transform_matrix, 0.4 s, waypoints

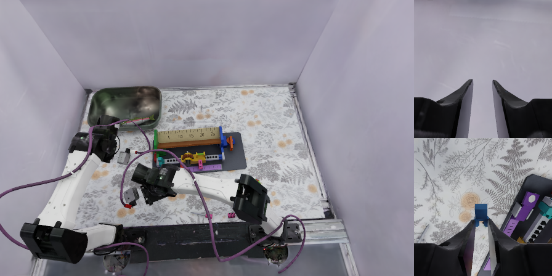R 164 128 104, 4 35 -94, 92 36 18, 19. L 292 385 252, 35 55 -76, -94 24 -25, 26. Camera -81 -27 966, 48 -3 -88, -4 -100 1
right matrix: -0.396 0.917 0.044 0.164 0.867 0.357 0.347 0.128 0.303 0.175 -0.937 0.104; gripper: 0.019
left matrix: -0.045 -0.937 0.347 0.292 -0.802 0.241 0.547 0.385 -0.596 -0.254 -0.762 0.252; gripper: 0.026

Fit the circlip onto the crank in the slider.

right matrix: -0.678 0.734 0.017 0.208 0.576 0.518 0.632 0.157 0.456 0.439 -0.774 0.149; gripper: 0.000
left matrix: -0.038 -0.939 0.341 0.292 -0.803 0.232 0.548 0.386 -0.594 -0.253 -0.764 0.253
